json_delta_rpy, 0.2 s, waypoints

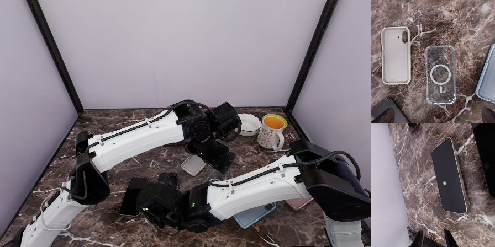R 139 128 102, 52 63 -57, -23 -54 -81, 23. L 245 -89 163, 32 -26 -91, -65 -76 -1, 92. Camera -174 -5 666, 77 0 -64, -1 -100 -1

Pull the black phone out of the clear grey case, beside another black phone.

{"right": {"position": {"x": -0.3, "y": -1.8, "z": -5.9}, "rotation": {"roll": -0.7, "pitch": 0.1, "yaw": 0.2}, "grip": 0.23}, "left": {"position": {"x": 1.0, "y": -0.5, "z": -3.0}, "rotation": {"roll": 0.2, "pitch": 0.1, "yaw": 0.0}, "grip": 1.00}}
